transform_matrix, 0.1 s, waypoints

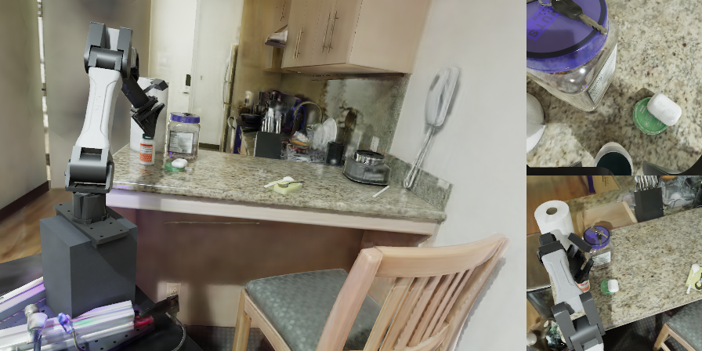R 352 320 113, 60 -22 -77, -32 -95 2, 68. Camera -302 -637 351, 79 54 -29, 60 -79 15
matrix: 0.735 -0.317 0.599 0.352 -0.233 -0.948 -0.216 0.320 0.636 0.020 -0.771 0.113; gripper: 0.068

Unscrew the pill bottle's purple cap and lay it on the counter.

matrix: 0.742 -0.303 0.598 0.350 -0.229 -0.953 -0.199 0.321 0.630 0.011 -0.777 0.110
